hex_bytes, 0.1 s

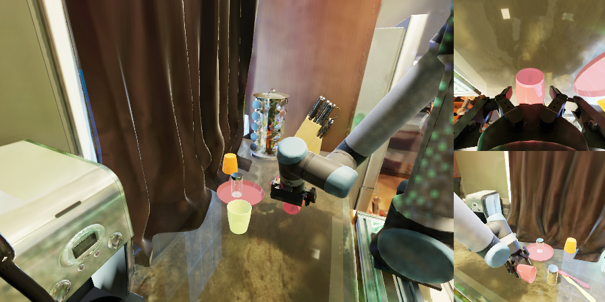R 240 460 658, 25 85 46, -88 0 47, 85. Camera 504, 0 39 92, 100 -1 0

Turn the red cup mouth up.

7F3800807801866805000
